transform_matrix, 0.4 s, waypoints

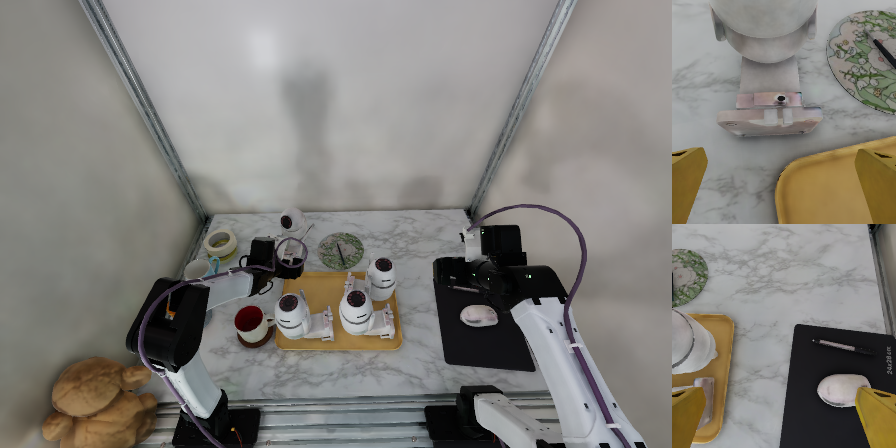R 281 -302 258, 65 1 -76, 2 -100 1, 93. L 444 182 84, 72 -21 -67, -24 -97 4, 92. Camera -116 -2 841, 69 1 -72, -1 -100 -2
right matrix: 0.759 0.015 0.651 0.281 0.015 -1.000 0.006 -0.302 0.651 0.006 -0.759 0.258; gripper: 0.093
left matrix: 0.655 -0.243 0.716 0.444 -0.131 -0.969 -0.209 0.182 0.745 0.043 -0.666 0.084; gripper: 0.092

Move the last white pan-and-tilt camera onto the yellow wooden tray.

left matrix: 0.655 -0.195 0.730 0.444 -0.121 -0.981 -0.154 0.190 0.746 0.012 -0.666 0.069; gripper: 0.093
